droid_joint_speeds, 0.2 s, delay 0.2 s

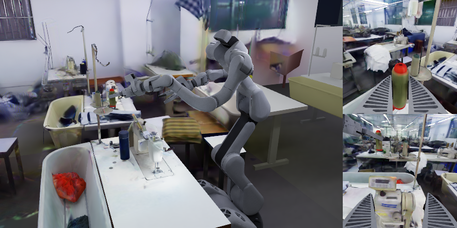R joints -128 3 9 -163 4 -17 5, 337 -270 352, 92 -2 -38, -1 -100 4, 119. L joints 17 4 26 -100 -14 56 -17, 707 -142 452, 67 -66 -35, -70 -71 0, 35. Camera 970 1690 992, -32 -88 -34, -94 34 0

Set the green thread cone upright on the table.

[0.48, -0.14, 0.47, 0.06, 0.34, -0.42, 0.30, 0.10, 0.19, 0.17, -0.11, -0.30, -0.05, 0.07, -0.07, 0.83]
